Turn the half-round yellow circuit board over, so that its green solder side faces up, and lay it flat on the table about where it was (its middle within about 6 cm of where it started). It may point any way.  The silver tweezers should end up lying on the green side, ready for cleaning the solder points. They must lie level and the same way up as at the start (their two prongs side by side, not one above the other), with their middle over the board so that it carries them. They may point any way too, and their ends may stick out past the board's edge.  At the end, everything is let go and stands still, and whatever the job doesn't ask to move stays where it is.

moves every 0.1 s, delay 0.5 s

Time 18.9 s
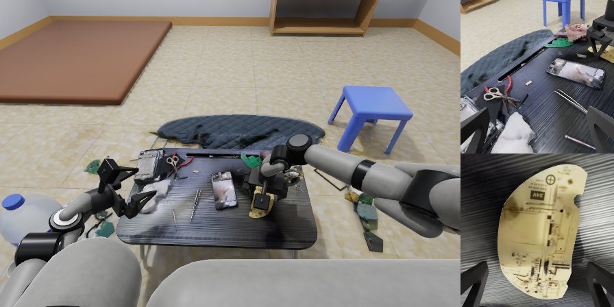C545 R526660359501600500403501526089e577572298 L441623348566530569568515428089e431593227

R499504500
R500500500
R500500500
hold
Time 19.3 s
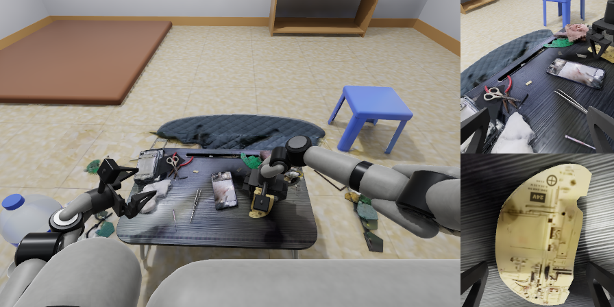C545 R526662359501600500404501526089e576572298 L441623348566530569568515428089e431593227

hold
hold
R500501500
R500501500500500500467
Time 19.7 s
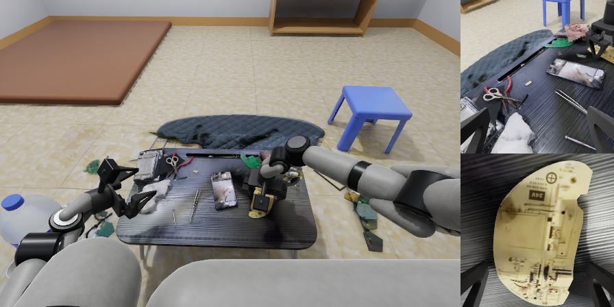C545 R526662359501600500403500526089e576572299 L441623348566530569568515428089e431593227

R500501500500500500467
R500501499500500500481
R501501499500500500490
R501501499500500500490
R501501500500500500490
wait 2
